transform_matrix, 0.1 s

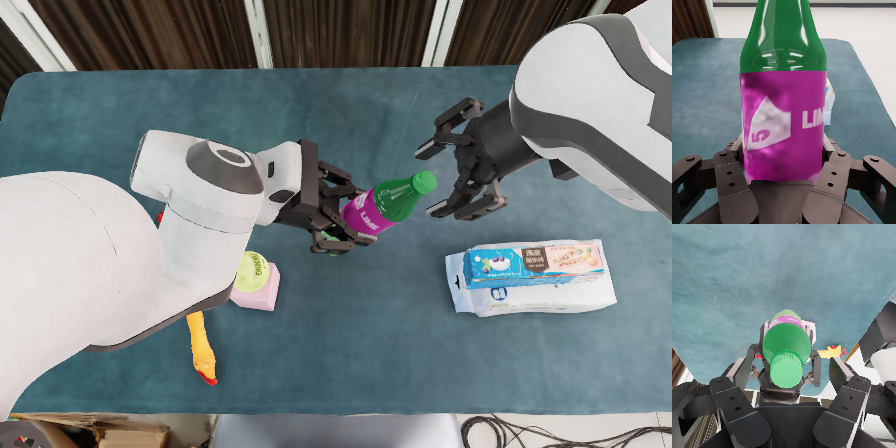R 444 -83 312, -5 57 -82, -98 -19 -7, 72. L 438 -4 196, 8 -82 -56, -100 -9 0, 57. Camera 133 11 875, 39 4 -92, 7 -100 -1
right matrix: 0.197 -0.979 -0.050 0.444 -0.800 -0.190 0.569 -0.083 -0.567 -0.072 -0.821 0.312; gripper: 0.072
left matrix: 0.053 -0.996 0.077 0.438 -0.558 -0.094 -0.825 -0.004 0.828 0.001 -0.560 0.196; gripper: 0.057

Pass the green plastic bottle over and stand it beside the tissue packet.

right matrix: 0.197 -0.979 -0.051 0.445 -0.796 -0.191 0.575 -0.075 -0.572 -0.072 -0.817 0.301; gripper: 0.051
left matrix: 0.054 -0.996 0.077 0.438 -0.557 -0.094 -0.825 -0.004 0.828 0.002 -0.560 0.196; gripper: 0.017
